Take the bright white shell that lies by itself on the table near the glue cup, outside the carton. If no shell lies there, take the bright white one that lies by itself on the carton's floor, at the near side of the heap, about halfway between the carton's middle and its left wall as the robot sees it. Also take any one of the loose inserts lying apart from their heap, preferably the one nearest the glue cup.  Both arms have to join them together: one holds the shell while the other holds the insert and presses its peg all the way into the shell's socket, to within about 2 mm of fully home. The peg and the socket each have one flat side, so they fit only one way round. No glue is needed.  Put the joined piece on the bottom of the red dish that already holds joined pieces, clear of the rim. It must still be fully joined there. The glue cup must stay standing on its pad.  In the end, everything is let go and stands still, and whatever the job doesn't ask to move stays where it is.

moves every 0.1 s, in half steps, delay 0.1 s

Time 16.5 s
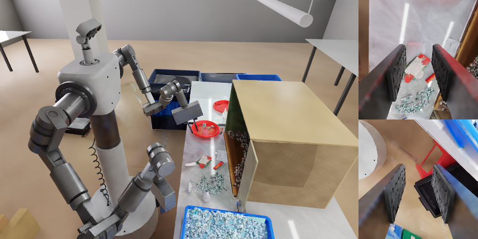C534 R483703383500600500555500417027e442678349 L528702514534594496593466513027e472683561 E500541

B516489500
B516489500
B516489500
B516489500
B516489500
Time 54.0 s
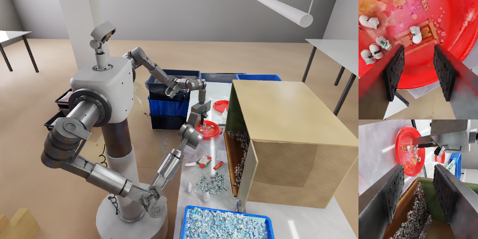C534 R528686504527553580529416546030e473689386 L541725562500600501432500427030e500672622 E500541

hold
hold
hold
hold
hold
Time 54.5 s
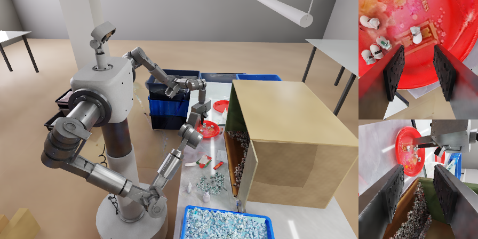C534 R528686504527553580529416546030e473689386 L541725562500600500432500427030e500672622 E500541

hold
hold
hold
hold
hold
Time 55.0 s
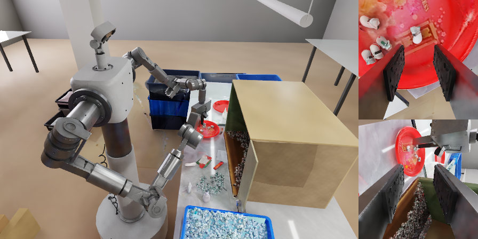C534 R528686504527553580529416546030e473689386 L541725562500600500432500427030e500672622 E500541

hold
hold
hold
hold
hold
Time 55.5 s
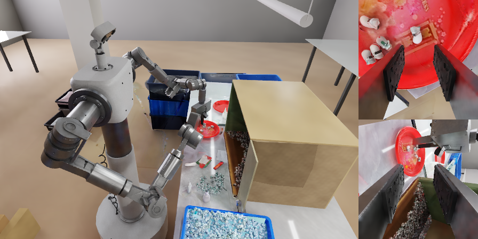C534 R528686504527553580529416546030e473689386 L541725562500600500432500427030e500672622 E500541

done
